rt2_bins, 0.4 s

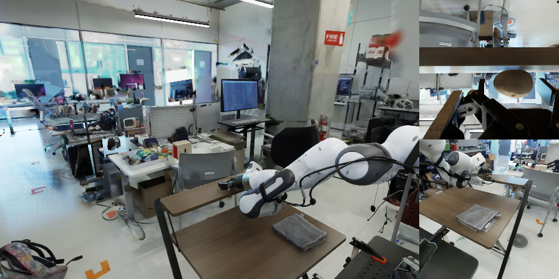R 900 51 149, 91 5 -41, -5 100 0, 78. Camera 96 694 676, 79 -54 -28, -56 -83 0

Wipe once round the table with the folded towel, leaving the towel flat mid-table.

0 110 127 139 127 142 128 1
